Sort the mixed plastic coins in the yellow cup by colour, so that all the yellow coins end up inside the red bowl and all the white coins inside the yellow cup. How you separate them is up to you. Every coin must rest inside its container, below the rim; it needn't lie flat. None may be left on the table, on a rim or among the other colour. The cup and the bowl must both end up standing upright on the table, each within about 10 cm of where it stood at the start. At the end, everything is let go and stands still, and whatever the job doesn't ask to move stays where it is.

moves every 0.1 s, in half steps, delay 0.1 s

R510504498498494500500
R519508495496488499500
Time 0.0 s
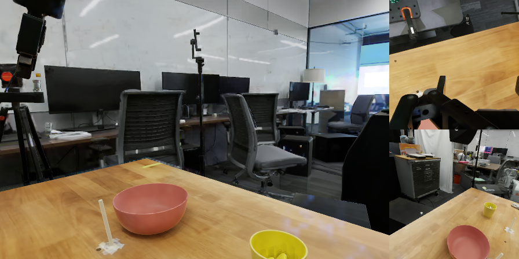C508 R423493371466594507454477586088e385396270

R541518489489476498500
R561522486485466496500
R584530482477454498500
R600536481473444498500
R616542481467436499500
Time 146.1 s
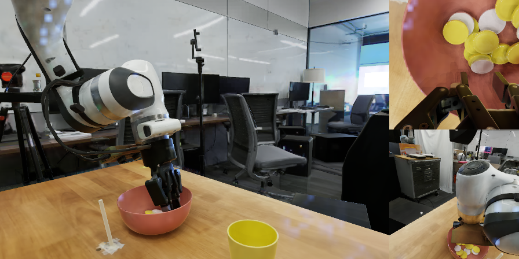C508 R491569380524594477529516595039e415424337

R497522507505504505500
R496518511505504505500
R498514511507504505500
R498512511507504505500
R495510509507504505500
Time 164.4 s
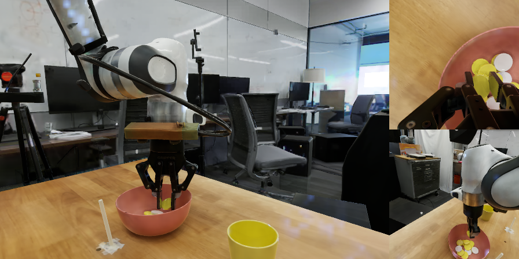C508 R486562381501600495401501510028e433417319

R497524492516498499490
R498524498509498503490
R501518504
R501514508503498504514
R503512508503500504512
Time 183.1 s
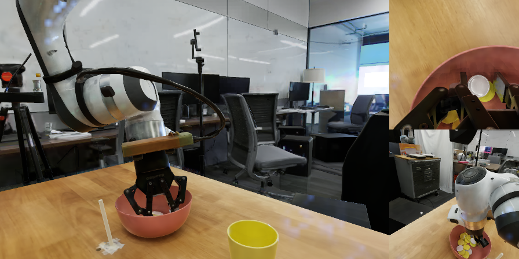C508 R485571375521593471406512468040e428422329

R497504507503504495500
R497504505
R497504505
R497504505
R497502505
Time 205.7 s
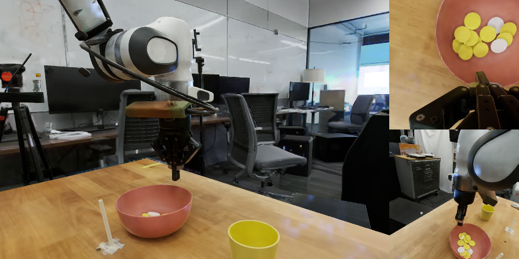C508 R490551395501600499410501543000e427416322

hold
hold
hold
hold
R489512494494500503514
R475522484487500506507
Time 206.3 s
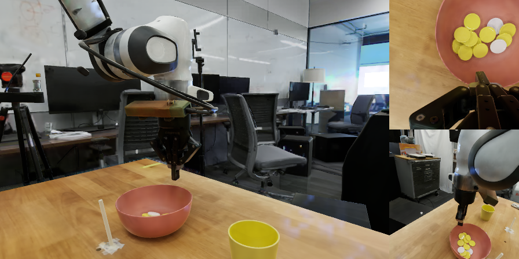C508 R490551394501600499409501543007e427416322

R450540468474500512521
R432554457464500518511
R428562455461502519526
R433564461460502517516
R453554473468502513517
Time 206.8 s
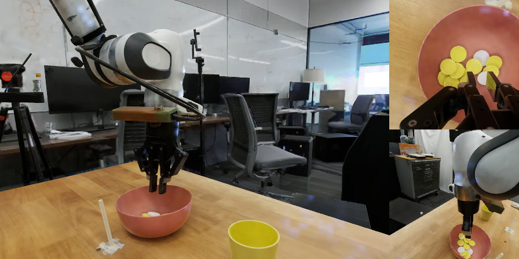C508 R476559385490597478409500542033e426418325

R469544485473502511511
R489528496483502507500
R503518504488502504500
R510510509494502501500
R510508509
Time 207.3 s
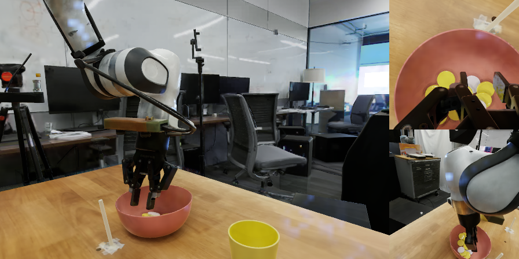C508 R472562382487595471409500542040e427421329

R508508509
R506508509
R505508507
R505508507
R503506504
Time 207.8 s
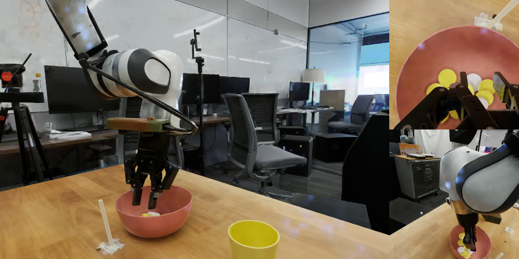C508 R473563383486594470409501543040e427422330

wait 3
R498496498
R498496498
R498496498
R498496498
R498496498
R498496498
R498496498
R498496498
R498496498
R498496498
hold
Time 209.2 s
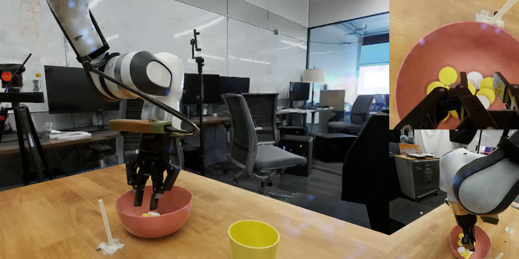C508 R473563384487594470410501543040e427423330

hold
R497500496
R497502496
hold
hold
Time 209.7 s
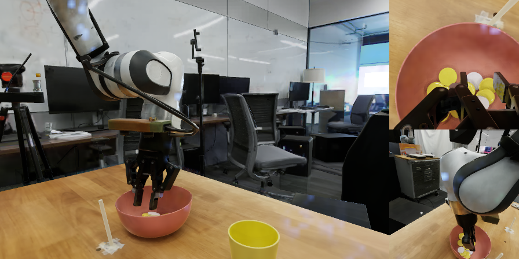C508 R473563383486594469410501543040e427422330

hold
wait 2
R497512496506506497500
R492524491509512494500
R492524491509510494500
R490528489512512496500
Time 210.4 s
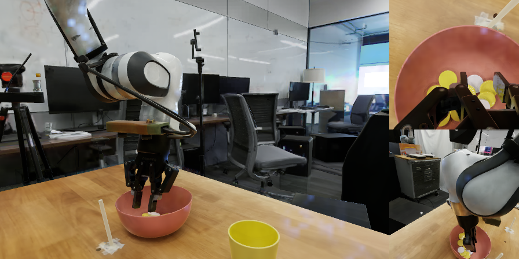C508 R472565382487595471411502545040e427422330

R491526493512514496500
R493524495513516496500
R495518497512514496500
R496516499510510498500
R498516500508506499500
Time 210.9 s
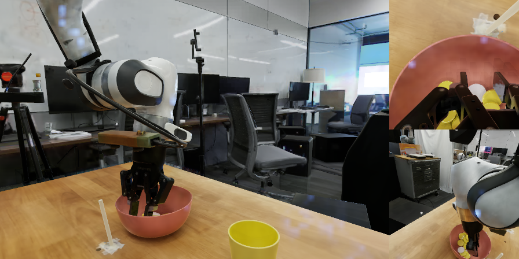C508 R471569379488596475413502550040e427421329

R498520502506504499500
R499522504506504501500
R501518506506504501500
R503516508506504501500
R504514510506504501500
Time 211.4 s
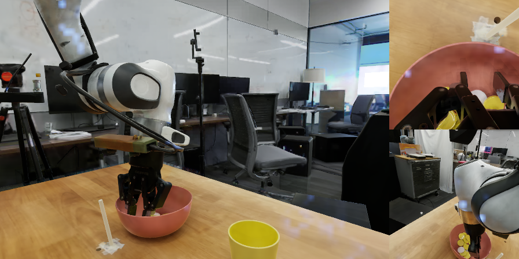C508 R470570378488596475413502550040e427421329

R504514512506504501500
R504512512506504501500
R504512510
R501512508
R499510506
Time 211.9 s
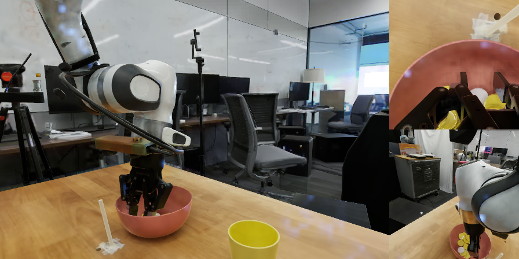C508 R471571379488597478415501552040e427421329

R499506504
R501502504
R503498504
R503498504
R503498504
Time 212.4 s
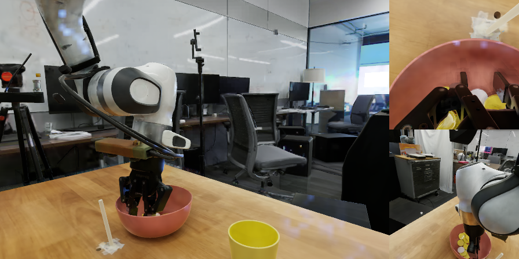C508 R471572379487597478414500552040e428422329

hold
hold
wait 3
R503502504
R506504509
R508506513
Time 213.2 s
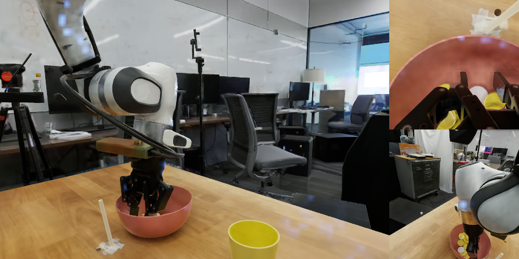C508 R471572380488597479414500552040e428422330

R509508515
R509508515
R509506515
R506504509
R503500504
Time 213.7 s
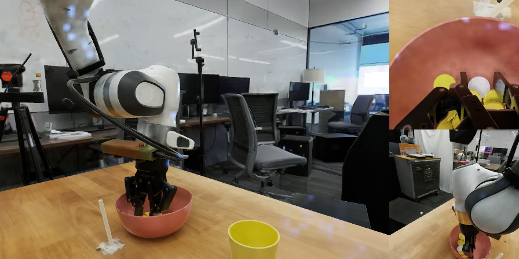C508 R473574384488597480414500552040e429424331

R500500500
hold
R495500497
R495500497
R497500496
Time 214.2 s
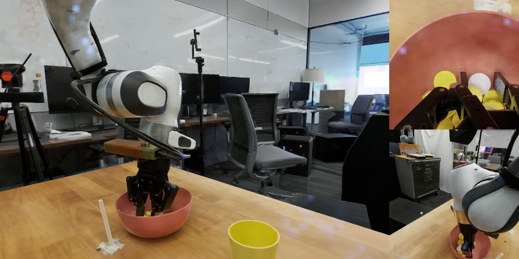C508 R473573384488597479414500552040e429425331

hold
hold
hold
R498500500500500500460
R500500500500500500460
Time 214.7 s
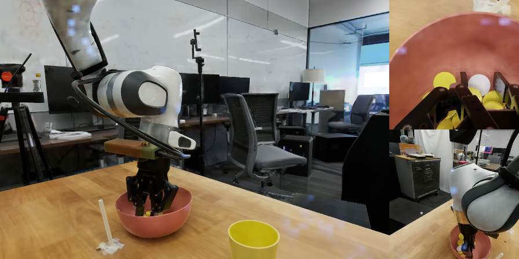C508 R473573384487597478414500552038e429425331

R498500500500500498462
R496502499500500498472
R503480504500500498472
R510458509500500498472
R542428511511500492490
R573400514522500486490
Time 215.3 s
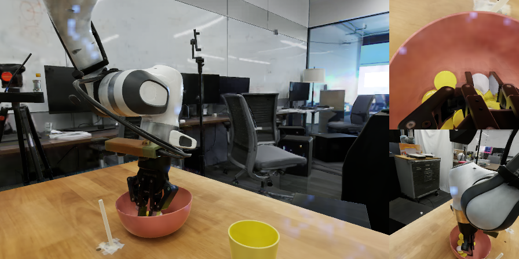C508 R474572385487597479414500552028e429424330

R599384508529500481490
R614380501535500478490
R596400494531500479490
R574420492527498481490
R539450491518498487490
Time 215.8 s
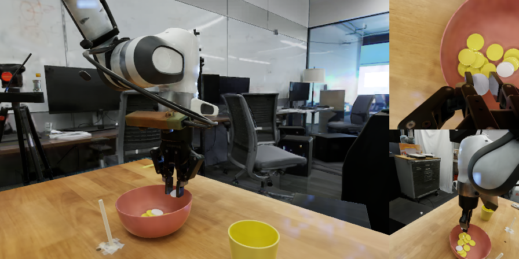C508 R493554387497600495415500553028e430417323

R515470493511498490490
R503482495507498493490
R502486498505498495490
R502486498505498495490
R502484500505498495490
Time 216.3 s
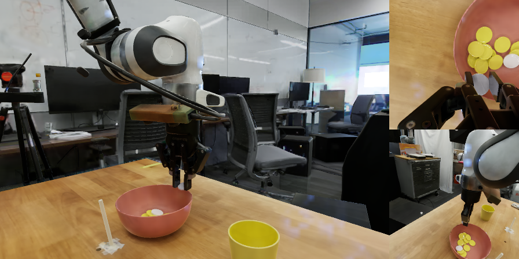C508 R495552387499600498415500552028e429415320

R502486498505500495490
R499488496
R499492496
R499496496
hold
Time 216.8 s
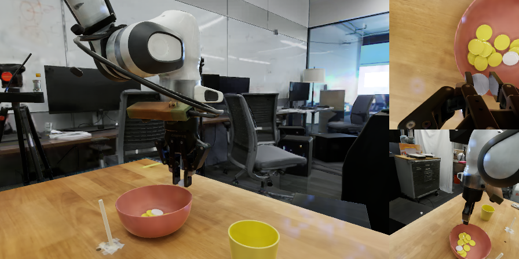C508 R494550386501600501415500552028e428414318

hold
R502504502
R502504502
R502504502
R502504502
R502504502
R503504504
R503504504
R503504504
R503504504
R503502504
R503502504
R503500504
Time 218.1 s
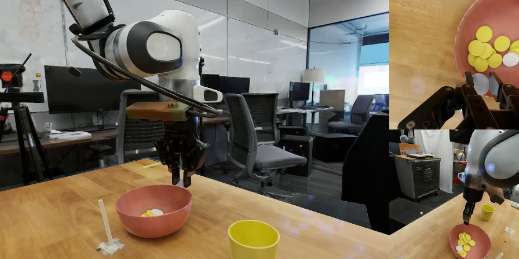C508 R494551386501600500415501552028e428413318

R503500504
R503500504
hold
hold
hold
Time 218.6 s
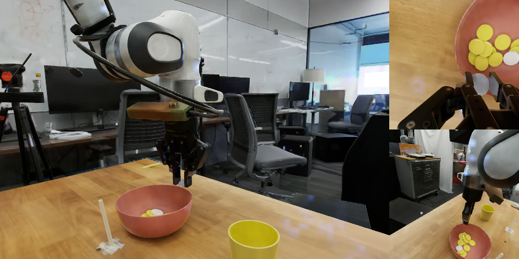C508 R495551387501600501415501552028e428414318

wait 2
R511496482
R522494464
R545488430
R563484400
R576478374
R578474357
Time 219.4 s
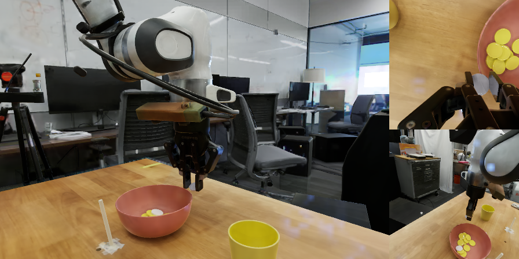C508 R507550374502600500415502553028e431413315

R575472352
R571474352
R557484369
R546494385
R528502414
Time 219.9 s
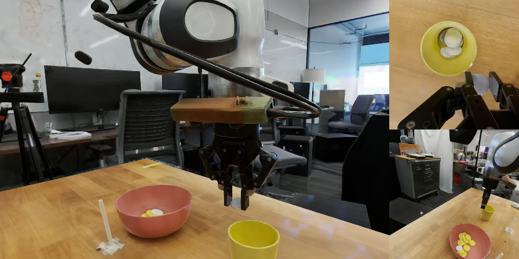C508 R522549351503600500415502553028e435413308

R514506439
R500506465
R493504483
R488502492
R489500494
